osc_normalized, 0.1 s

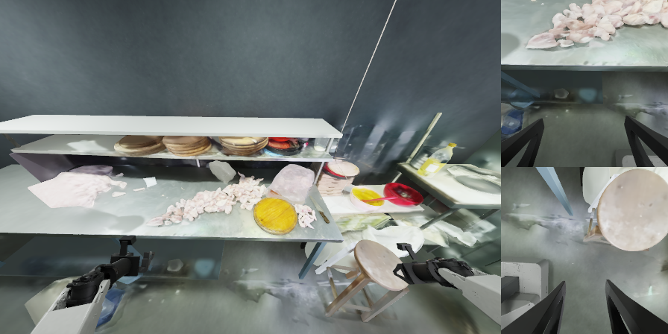R 386 -606 113, 31 1 -95, 6 -100 1, 43. L 420 523 182, 71 1 -71, 1 -100 -1, 89. Base. Head 0 36. Camera 154 62 845, 81 0 -58, 0 -100 1

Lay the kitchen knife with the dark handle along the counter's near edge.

[0.000, 0.000, 0.000, 0.000, 0.000, 0.000, 0.02, 0.000, 0.000, 0.000, 0.000, 0.000, 0.000, -0.98, 0.028, 0.014, -0.001, 0.000, 0.000]
